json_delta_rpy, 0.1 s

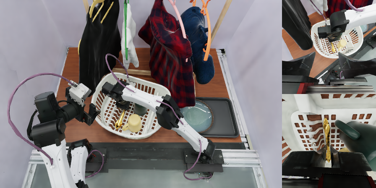R 266 118 44, 32 -12 -94, -31 -95 1, 14. L 156 240 305, 72 -51 -47, -57 -82 0, 86. Camera -151 30 965, 48 0 -88, 1 -100 1

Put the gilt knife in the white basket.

{"right": {"grip": 0.31}, "left": {"grip": 1.00}}
